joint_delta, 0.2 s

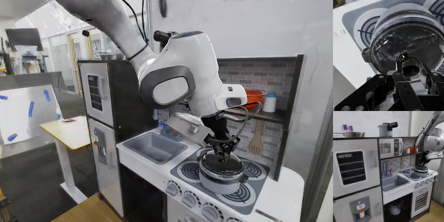R joints -21 31 -6 -113 19 167 -21, 629 -338 100, 38 -16 -91, 38 92 0, 30. Camera 193 -469 360, 76 59 -29, 61 -79 -1

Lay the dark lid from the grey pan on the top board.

R519456475489482462518470
